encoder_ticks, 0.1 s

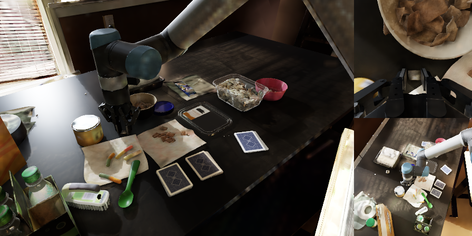R joints -180 -46 86 -129 -90 67, 693 138 20, -1 0 -100, -92 -39 0, 25. Camera 190 499 473, 50 -64 -58, -80 -60 -3
3,1519,3028,575,1025,2812,25

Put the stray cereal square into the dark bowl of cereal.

3,1510,3026,586,1025,2812,19
